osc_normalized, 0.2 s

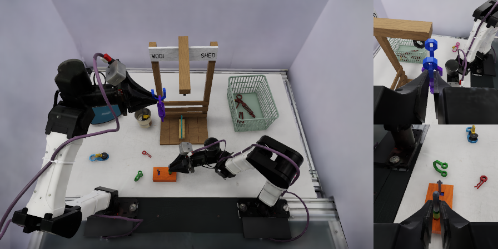R 143 66 97, -15 98 -14, 99 15 -2, 7. L 213 103 461, 18 -98 -4, -98 -18 0, 6. Camera -165 14 956, 51 -1 -86, 0 -100 1

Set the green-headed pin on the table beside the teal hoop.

[0.072, 0.057, -0.017, -0.123, 0.066, -0.047, 1.00, 0.000, 0.000, 0.000, 0.000, 0.000, 0.000, 1.00]
